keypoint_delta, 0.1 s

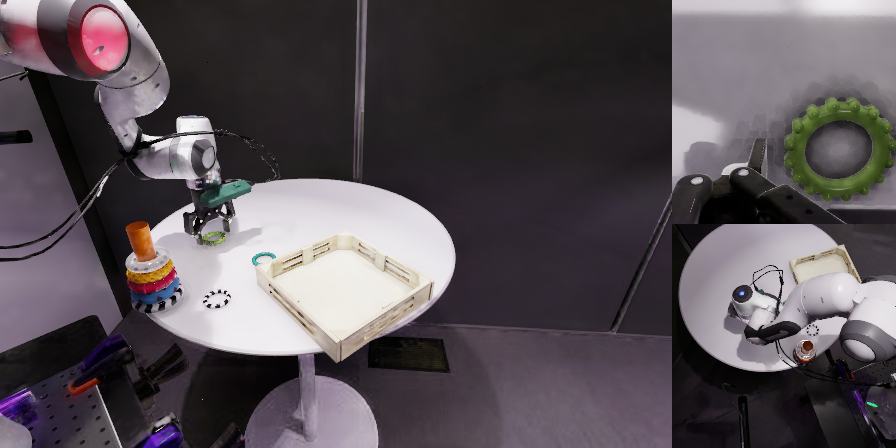R -353 522 872, 0 100 0, -60 0 -80, 88. Camera 528, 0 48 88, 100 0 0

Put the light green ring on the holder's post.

R501498499501500500501500500
